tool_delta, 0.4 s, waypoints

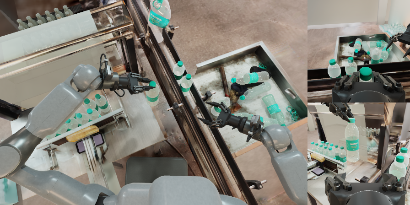R 233 841 291, -78 40 48, 53 0 85, 89. L -6 752 382, 85 50 19, 23 -1 -97, 30. Camera 1228, 0 93 37, 100 0 0

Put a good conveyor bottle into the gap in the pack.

R519451540515501493501 L433470395501502500470
